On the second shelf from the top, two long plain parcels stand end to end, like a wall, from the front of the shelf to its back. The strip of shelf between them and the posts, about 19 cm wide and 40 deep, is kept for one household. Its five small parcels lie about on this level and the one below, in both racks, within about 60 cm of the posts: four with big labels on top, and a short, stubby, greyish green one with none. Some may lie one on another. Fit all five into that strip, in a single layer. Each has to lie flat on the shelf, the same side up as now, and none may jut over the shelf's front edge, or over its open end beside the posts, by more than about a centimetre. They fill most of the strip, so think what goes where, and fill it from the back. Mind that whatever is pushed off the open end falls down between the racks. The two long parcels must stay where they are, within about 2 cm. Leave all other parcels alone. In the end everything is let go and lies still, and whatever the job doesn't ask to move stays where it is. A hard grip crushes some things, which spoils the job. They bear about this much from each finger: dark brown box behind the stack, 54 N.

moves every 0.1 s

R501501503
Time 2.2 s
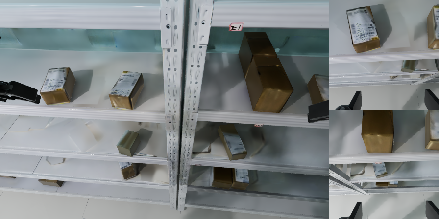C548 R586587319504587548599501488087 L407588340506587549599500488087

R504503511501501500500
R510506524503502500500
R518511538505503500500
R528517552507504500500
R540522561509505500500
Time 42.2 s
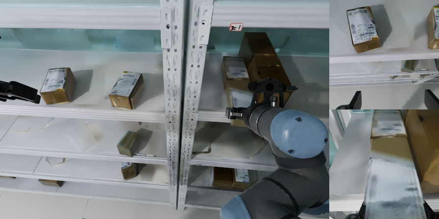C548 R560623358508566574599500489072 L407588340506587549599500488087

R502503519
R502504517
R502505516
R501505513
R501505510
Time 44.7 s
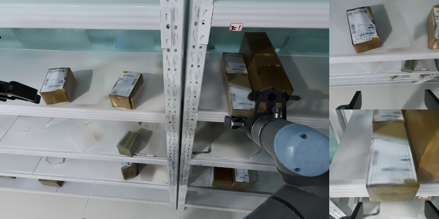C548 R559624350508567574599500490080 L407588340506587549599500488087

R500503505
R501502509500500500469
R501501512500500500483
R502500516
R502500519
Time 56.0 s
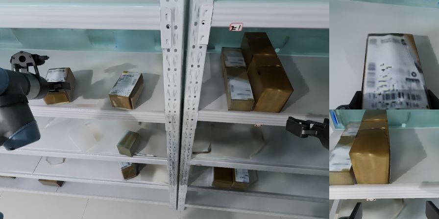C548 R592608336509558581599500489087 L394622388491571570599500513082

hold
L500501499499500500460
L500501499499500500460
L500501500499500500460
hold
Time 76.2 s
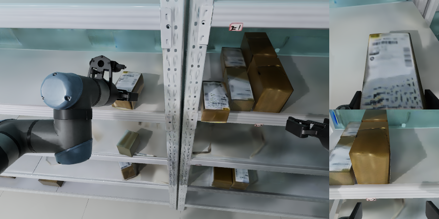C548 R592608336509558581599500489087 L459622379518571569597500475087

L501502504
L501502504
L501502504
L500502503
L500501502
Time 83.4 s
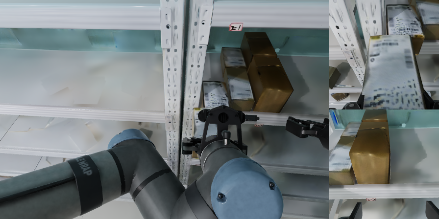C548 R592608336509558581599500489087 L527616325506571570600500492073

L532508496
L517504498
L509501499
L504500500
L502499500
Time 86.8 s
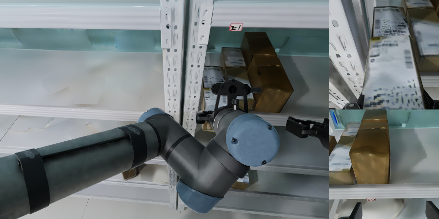C548 R592608336509558581599500489087 L536619352506567574600500492073

L502505523
L502505524
L502505525
L502504520
L502505518
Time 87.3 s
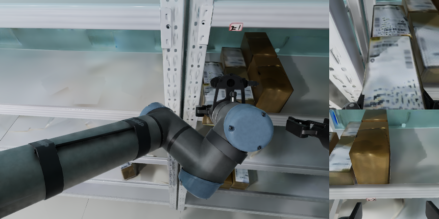C548 R592608336509558581599500489087 L537620359506567574600500492073

L502505517
L501506513
L501506511
L500505507500500500514
L500504504500500500513
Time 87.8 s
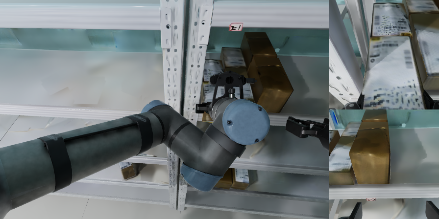C548 R592608336509558581599500489087 L537622362506567574600500492073

L500503502500500500513
L500502501499501500513
L500501499499501500512
hold
L499496493
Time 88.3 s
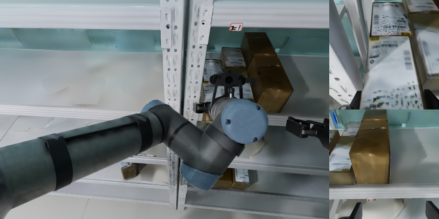C548 R592608336509558581599500489087 L538622363507568573600500491086

L498492489
L498488484
L498486481
L498486482
L498486481
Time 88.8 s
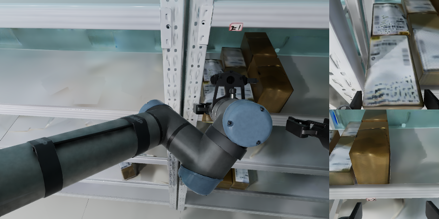C548 R592608336509558581599500489087 L537619359507568573600500491086

L498486481
L498485481
L497484480
L497485481
L498489485
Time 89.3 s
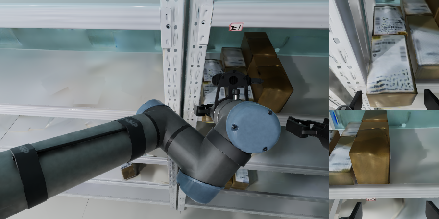C548 R592608336509558581599500489087 L537615353507568573600500491086

L498492490
L499496494
L499497496
L499499498
L500499498
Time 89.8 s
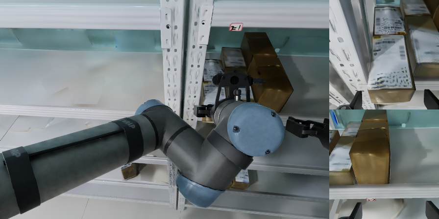C548 R592608336509558581599500489087 L536613352507568573600500491086

hold
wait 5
L495504499
L483514495499502501500
L466529487498505501500
L448544478496508501500
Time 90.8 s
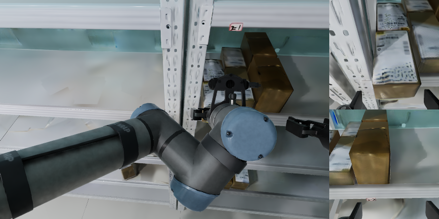C548 R592608336509558581599500489087 L533616350508569572599500490086

L433557467495510501500
L424565457495512501500
L424566451496513500500
L431561450497512500500
L446548458498510500500
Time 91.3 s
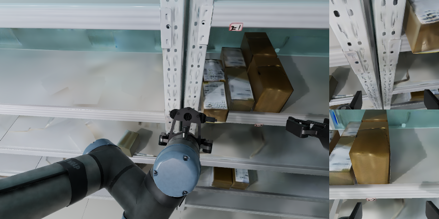C548 R592608336509558581599500489087 L512634338515572568598500478086

L464532471499506500500
L479519482499504500500
L489509491
L495504496
L498502498
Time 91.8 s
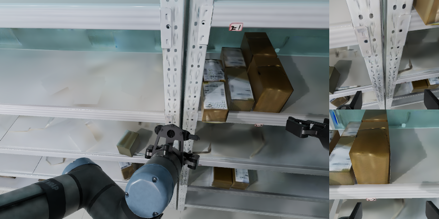C548 R592608336509558581599500489087 L505640332518573566596500474086

hold
hold
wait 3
L498504505
L493515515499500501500
L483533531497501502500
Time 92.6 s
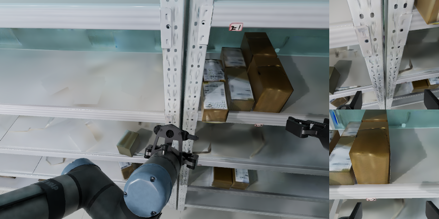C548 R592608336509558581599500489087 L504642334518573566596500473086

L469554547496502502500
L453573561495503502500
L435587570494504502500
L445570555496503501500
L432574554496504500500
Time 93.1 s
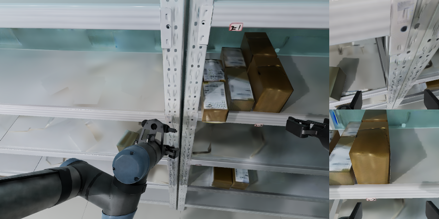C548 R592608336509558581599500489087 L491662351519576562596500471086

L420576550498505499500
L406579546500505499500
L423562534500504499500
L419558526502504498500
L419551518504504498500
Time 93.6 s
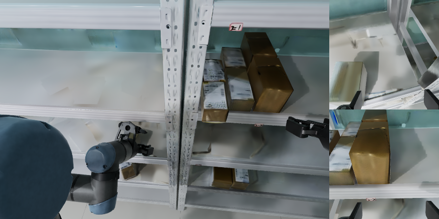C548 R592608336509558581599500489087 L467683364522576561594499466086

L417547512506504498500
L421540507507503498500
L433531502507502498500
L450521499506502499500
L468513498504501499500
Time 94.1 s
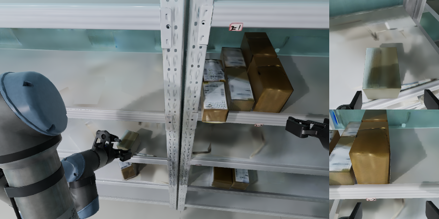C548 R592608336509558581599500489087 L445694366526572565593500463086

L482507498
L491504499
L496502500
L498501500
hold
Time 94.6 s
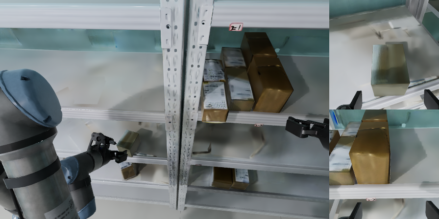C548 R592608336509558581599500489087 L441695366526571566593500463086

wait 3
L501505503
L502510507
L503513511
L504515514
L504515514
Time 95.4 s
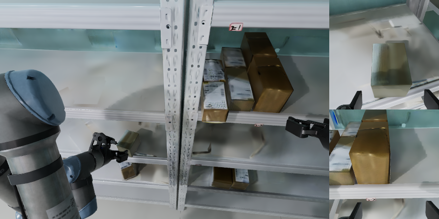C548 R592608336509558581599500489087 L442698368526571565593500463086

L504514514
L504514514
L504513513
L504511512
L504510511
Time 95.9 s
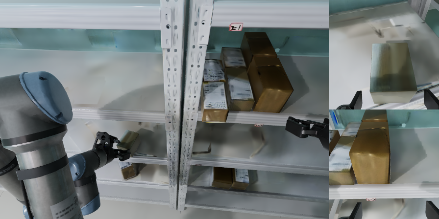C548 R592608336509558581599500489087 L443702372526571565593500463086

L504509510
L504509509
L503508509
L503507508
L503507508
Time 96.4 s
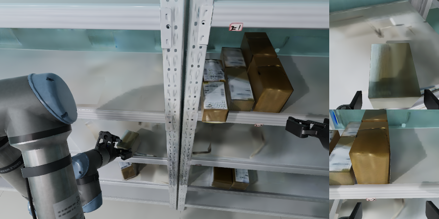C548 R592608336509558581599500489087 L444705375526571565593500463086

L502505506
L502505506
L502504505
L502504505
L502503505
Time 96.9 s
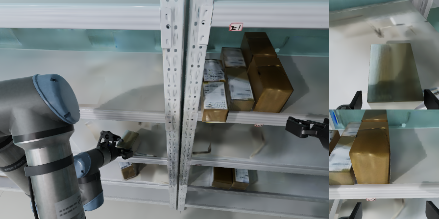C548 R592608336509558581599500489087 L445706376526571565593500463086

L502503504
L502503504
L501503504
L501503504
L501502503
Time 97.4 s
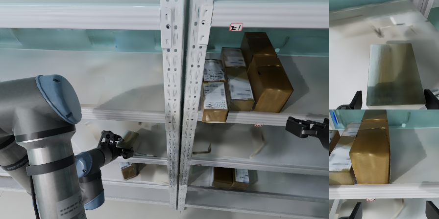C548 R592608336509558581599500489087 L445708377526571565593500463086

L501502503
L501502503
L502502503
L502502504
L502502504
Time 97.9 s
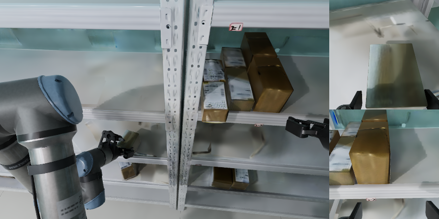C548 R592608336509558581599500489087 L445708378526571565593500463086

L501502504
L501502503
L501501502
hold
hold
hold
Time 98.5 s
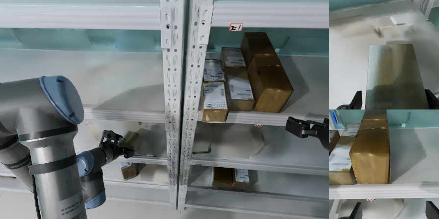C548 R592608336509558581599500489087 L446709379526571565593500463086

L500500500501500500460
L500500500501500500460
L500500500501500500460
hold
L500500500500500500460
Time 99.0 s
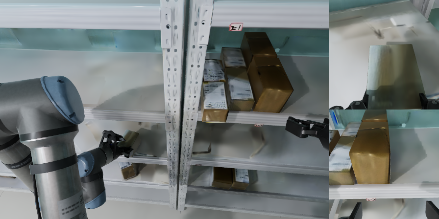C548 R592608336509558581599500489087 L446709379526570566593500463063

L500501499499500500460
L500501499499500500460
L499501499499500500460
hold
hold
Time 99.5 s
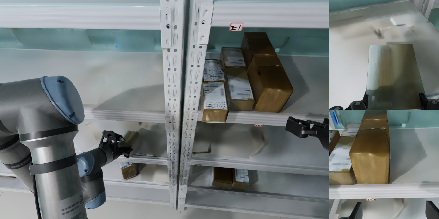C548 R592608336509558581599500489087 L446709379527570566593500463063

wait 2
L499495497
L498490495
L497485492
L496480492
L496479492
L497483494
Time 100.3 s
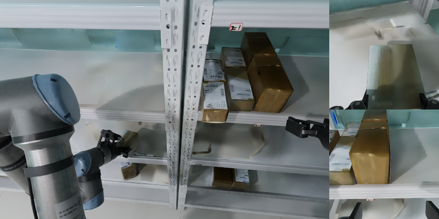C548 R592608336509558581599500489087 L445705377526571566593500463063

L498488496
L499493498
L499496499
L500498499
L500498500
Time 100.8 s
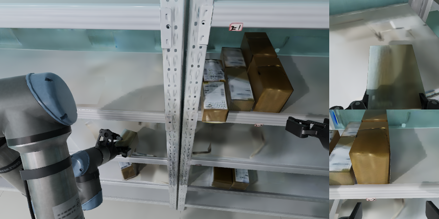C548 R592608336509558581599500489087 L445703376526571566593500463063

hold
hold
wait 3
L505498498
L517491492498499500490
L535479482496497501490
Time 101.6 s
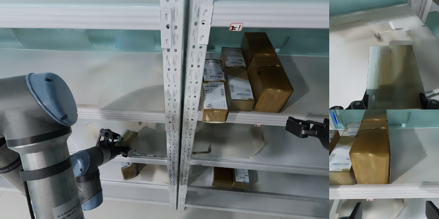C548 R592608336509558581599500489087 L446702375526571565593500463063

L555465468494494501490
L571451450493492502490
L581438431493490502490
L565449440495491502490
L563443426497490502490
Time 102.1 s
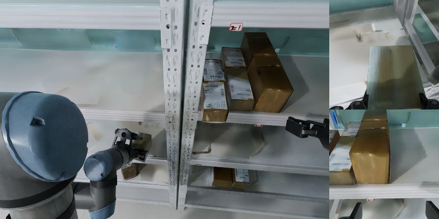C548 R592608336509558581599500489087 L466688361520576562595499470063

L557439413500489502490
L552433400503489501490
L538446418503491501490
L528447416505491499490
L518451421506492498490
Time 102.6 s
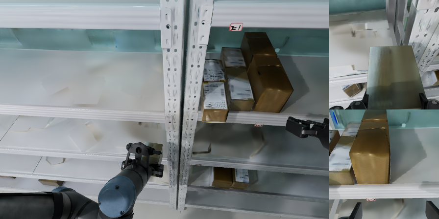C548 R592608336509558581599500489087 L480670336513575565598501480063

L511456427507493498490
L506464441506494498490
L502476459505496498490
L500486476503497499490
L500493487
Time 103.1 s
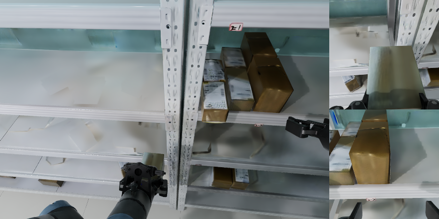C548 R592608336509558581599500489087 L482660320510571570599500486063

L500497494
L500499497
hold
hold
hold
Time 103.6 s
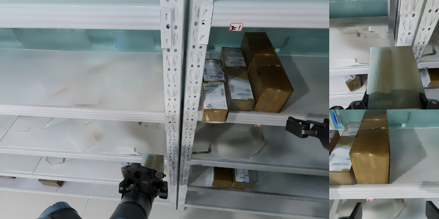C548 R592608336509558581599500489087 L482660318510570570599500486063

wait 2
L504498503
L515491511
L532479521
L552465531499499500490
L571449537
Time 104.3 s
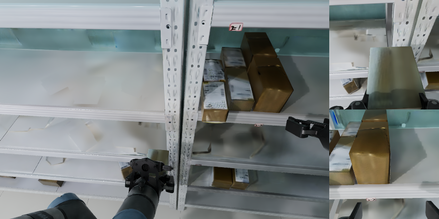C548 R592608336509558581599500489087 L489655323509571570599500487063

L586433538
L596420534500498500490
L576434524
L577428516
L575425509
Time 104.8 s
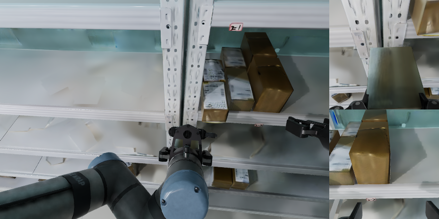C548 R592608336509558581599500489087 L514635332508571570599500488063

L574422503
L566427499501499500490
L551441496
L534460496
L520476497
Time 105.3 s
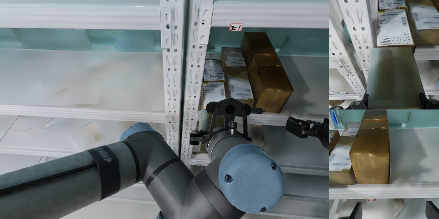C548 R592608336509558581599500489087 L531616332508570571599500489063

L510488499
L505494500
L503497500
L501499500
hold
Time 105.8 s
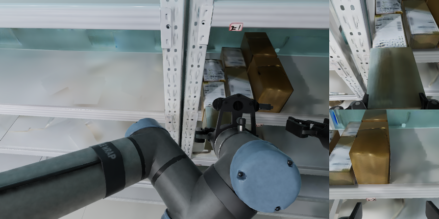C548 R592608336509558581599500489087 L533613331508570571599500489063

hold
hold
L503501505506500499490
L507501510512501499490
L507501515511501499490
L506500519509501499490
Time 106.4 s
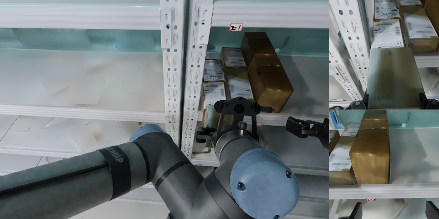C548 R592608336509558581599500489087 L535613333508565575599500489063

L504500521505500500490
L503501523
L502501525
L502500520
L502500520
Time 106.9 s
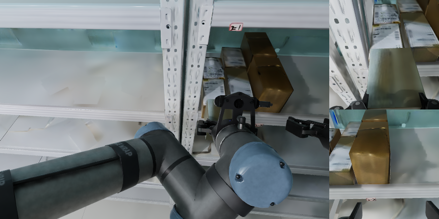C548 R592608336509558581599500489087 L536614340508563577599500489063

L502499521
L502499522
L502499524
L502500525
L502500520
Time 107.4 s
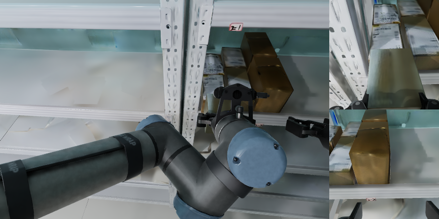C548 R592608336509558581599500489087 L536614346508563577599500489063

L502501520
L502503520
L502504520
L502505522
L502505522
